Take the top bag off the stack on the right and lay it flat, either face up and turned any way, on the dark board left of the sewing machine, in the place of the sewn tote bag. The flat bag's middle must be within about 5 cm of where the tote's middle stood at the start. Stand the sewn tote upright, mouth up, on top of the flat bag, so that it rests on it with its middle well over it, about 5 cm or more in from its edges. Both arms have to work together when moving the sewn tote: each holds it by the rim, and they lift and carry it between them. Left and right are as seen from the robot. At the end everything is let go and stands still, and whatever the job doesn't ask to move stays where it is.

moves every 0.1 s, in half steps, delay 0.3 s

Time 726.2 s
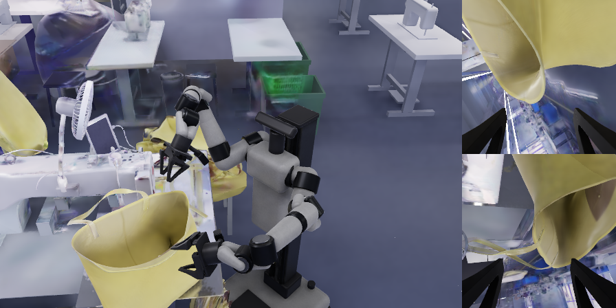C534 R447693502457579457546478414062e466680609 L461713439411540520531587462062e557708482

hold
hold
hold
hold
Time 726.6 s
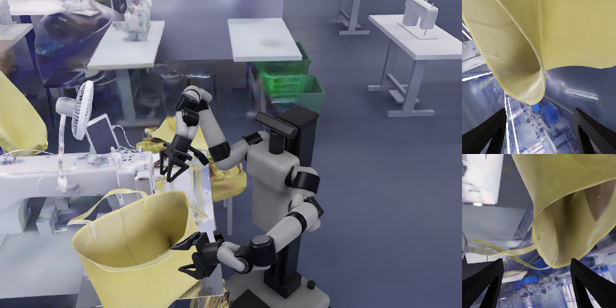C534 R447693502458579456547478414062e466680609 L461713439411540520530587462062e557709482

R497520494 L489510509
R494540489501498501500 L476524519500498500500
R486552486 L461532523
R480548483 L463528512
R484530487 L473516505
R489528489 L473510510e486488506
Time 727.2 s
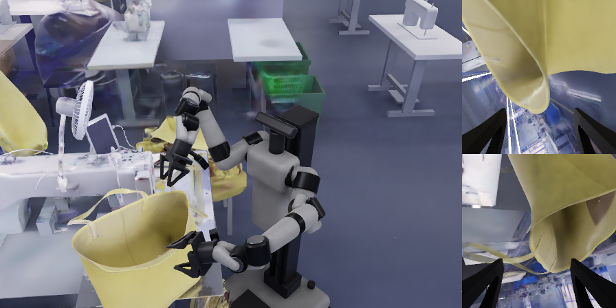C534 R447699500458579456548478415062e465681608 L456716443410538521529588463062e558709482

R487524487 L472506509e483488506
R486526489 L473508507
R487524490 L475506509
R490516493 L484502502
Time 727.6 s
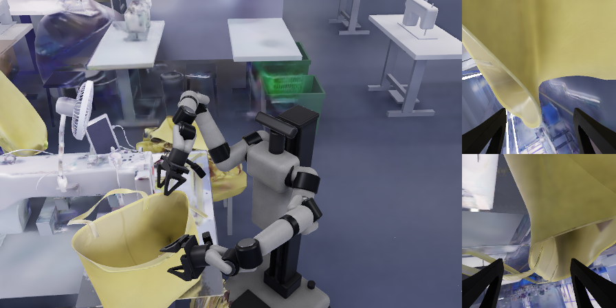C534 R444704497458579456548478415062e464683607 L451720443410539520530588464062e555710482

R491514494 L487506502
R491514494 L486506500
R489516494 L484504502
R489516494 L484504502
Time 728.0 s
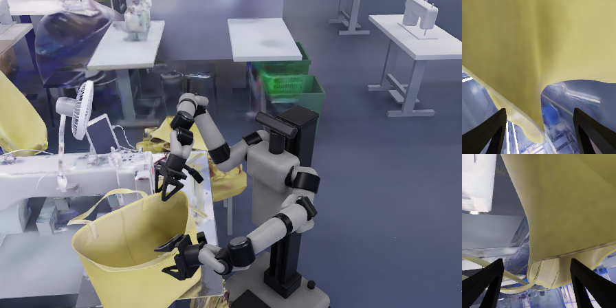C534 R443707496458579456548478415062e463684606 L447721444410540520530588462062e552710483

R493512496 L487504502
R496506499 L493502501
R497502500
R497502500
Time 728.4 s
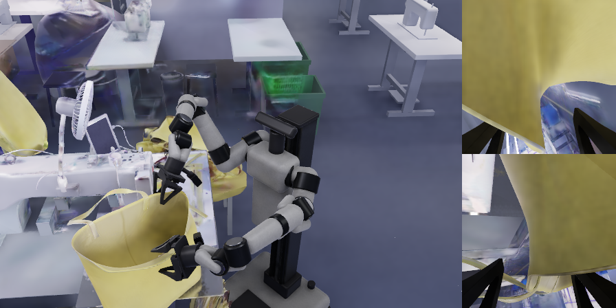C534 R441709495458580456548478415062e463684605 L445722445410540520530588462062e550711483

R497502500
R497502500
hold
hold
hold
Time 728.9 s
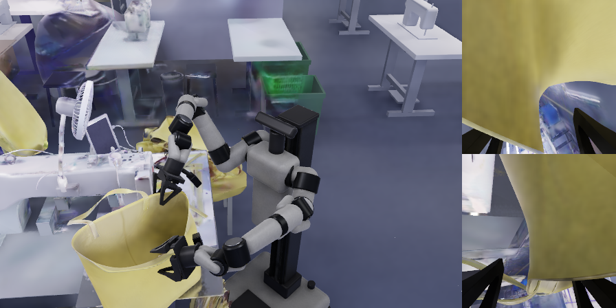C534 R441709495458579456547478415062e462684605 L445722445410539520530588462062e550711483

hold
hold
R500498500500500500460 L500498500500498500460
R500498500500500500460 L500498500500498500460
R500498500500500500460 L501494501500500500460
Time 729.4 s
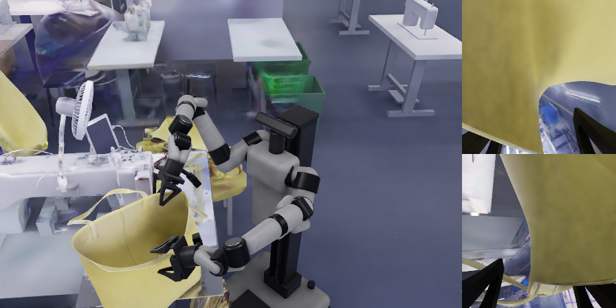C534 R441710495458580456547478415062e462684605 L445722445410540520530588462062e550711483

R500498500500500500473 L506490494499500501473
R500498500500500500489 L504496496497500500491
R500498500500500500490 L501500499499500499494
R501498501500500500490 L500500497500498500494
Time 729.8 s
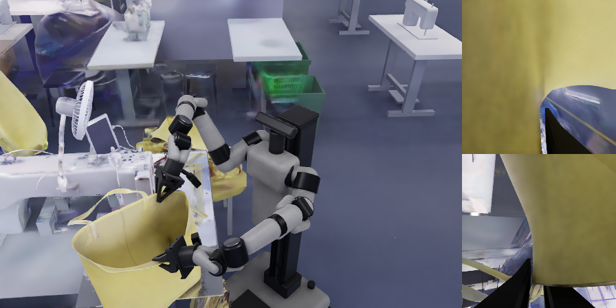C534 R441710494457579456547478414010e462684605 L444722445410539520530588463007e550711483

L500498500500500500494
R503476500 L503476497
R506454500 L504454499
R516442501501498501491 L517440500499496501494
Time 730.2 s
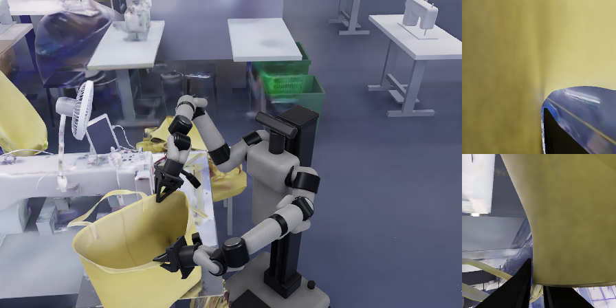C534 R441710494458579456547478414010e463684604 L445722445410539520530588463007e550710483

R527444504500496503491 L528440503497494503494
R545460502500492503491 L552456501499492501494
R555472504499488501491 L568468502499490501494
R545476502499490501491 L559474502500490503494
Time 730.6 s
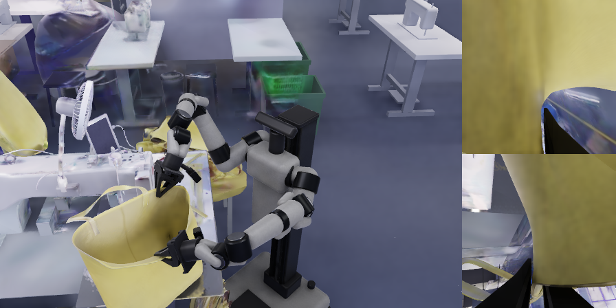C534 R442703495458580456548478415010e464682604 L448715446410540519531588463007e555707484

R550482507500492500491 L558478506500492503494
R555486509500492500491 L564480509499492501494
R557486511499492501491 L562480511499494501494
R558486512499494501491 L564480512499494504494e578532503
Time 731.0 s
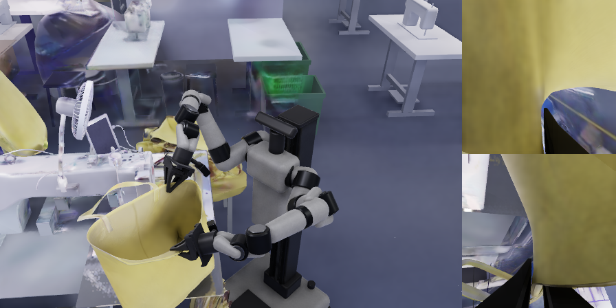C534 R451700495461580454553478418010e466680605 L460712446409540513534588466007e572704483

R562488514499494501491 L568482513499494504494e579544505
R569490515501494501491 L575488515500494503494
R545492511 L547490509
R545490511499496501491e503498508 L545484511
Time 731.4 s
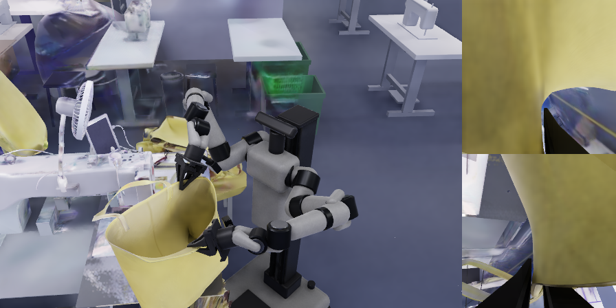C534 R463699497463580452557478420010e467679607 L473711449409540509535587466007e587709484

R557492516e506498511 L558486515499496501494
R571494519500496500491 L574490519
R547494512 L547490512
R550492515 L545488514
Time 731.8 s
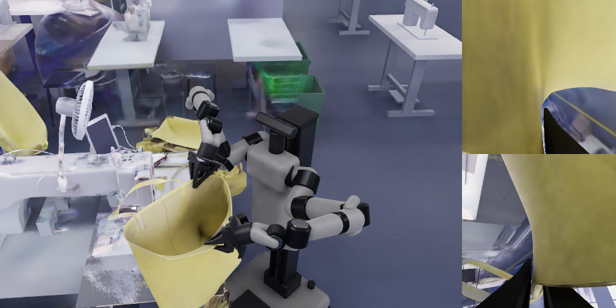C534 R473698499464580451559478422010e469678608 L485711451409540507536587468007e598717486

R562494522 L557492519
R578492526 L571490522
R551490517 L545488514
R544492515 L535492512499502501494
